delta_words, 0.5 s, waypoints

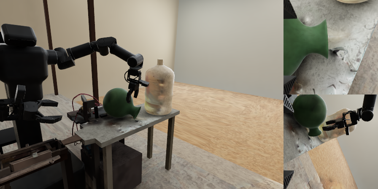R -415 325 818, 76 22 61, 53 35 -77, 108. L -72 412 1254, -13 97 20, -41 13 -90, 108. Camera 571, 1 27 96, 100 -2 0

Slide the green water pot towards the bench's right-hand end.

R right 6 down 1 away 14 tipaway 1 ccw 2 tipright 1 L right 2 down 2 away 15 tipaway 3 ccw 2 tipleft 1
